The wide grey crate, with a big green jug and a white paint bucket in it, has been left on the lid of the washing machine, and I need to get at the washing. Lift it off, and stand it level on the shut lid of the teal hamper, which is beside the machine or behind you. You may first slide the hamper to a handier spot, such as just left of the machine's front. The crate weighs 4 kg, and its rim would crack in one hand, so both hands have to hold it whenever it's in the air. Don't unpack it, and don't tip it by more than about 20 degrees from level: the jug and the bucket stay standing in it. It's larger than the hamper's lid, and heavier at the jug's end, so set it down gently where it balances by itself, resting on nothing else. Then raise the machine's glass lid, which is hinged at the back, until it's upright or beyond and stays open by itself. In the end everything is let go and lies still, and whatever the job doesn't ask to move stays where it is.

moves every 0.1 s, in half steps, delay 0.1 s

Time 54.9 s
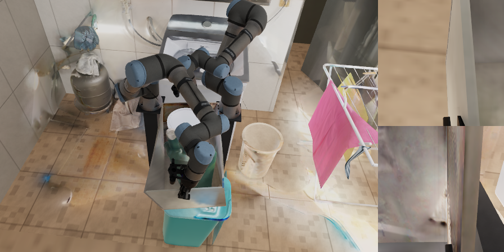C547 R516788548526597498495503600010 L497787407473596496497503600009

R490550502 L515550494500494500491
R492546502 L513546495
R492546502502494500491 L516544496502494501491
R492546502 L518544496502494501491
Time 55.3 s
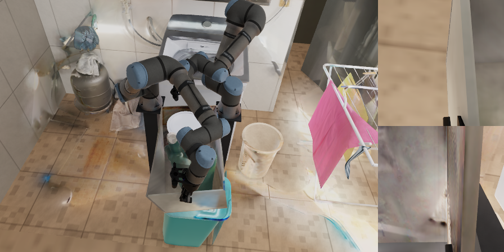C547 R515794548526597499493503600010 L499793406473596495494503600009

R492546502502494500491 L518546496502494501491
R492548502502494500491 L520546497502494501491
R492548502502494500491 L520546497500494502491
R493548504502494500491 L522546497500492500491
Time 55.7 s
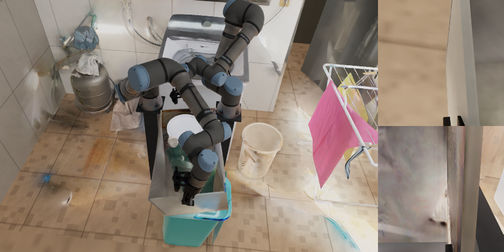C547 R514799547526597500491503600010 L501798405473596495492503600009

R493548504502494500491 L522548497500492500491
R493544504502494500491 L518544498500494500491
R493542504502494500491 L520544499502494501491
R493542504502494500491 L520544499502494501491
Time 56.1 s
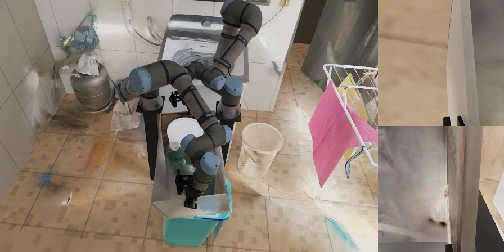C547 R513804547526597500488503599010 L504803405473596494489503599009

R493544504502494500491 L522544499502494501491
R495544503502494500491 L524544498500492502491
R495546503502492500491 L525544500500492500491
R495546503502492500491 L527544500500492500491
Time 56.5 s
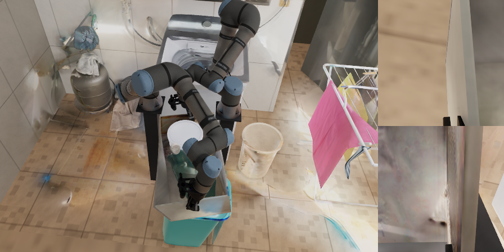C547 R512809547526597501486503599010 L506808404473596494487503599009

R493546506502492500491 L525546500500492500491
R495542505502494500491 L523542501500494502491
R495542505500494500491 L523542501502494501491
R495542505500494500491 L523542503502494501491
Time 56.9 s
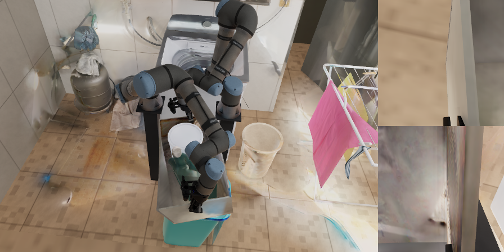C547 R511814547526597502482502598010 L510813404474596493484503599009

R495542505500494500491 L525542502502492501491
R495542503502494500491 L527542502500492500491
R495544503502492500491 L527542502500492500491
R495544503502492500491 L527544502500492500491
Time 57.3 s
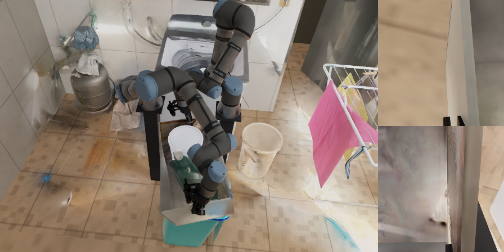C547 R510818547526597502480503598010 L513817404474596492481503598009

R495544505502492500491 L525544502500492502491
R495540505502494500491 L523542503502494501491
R495540505502494500491 L523542503502494501491
R497540505502494500491 L524540505502494501491
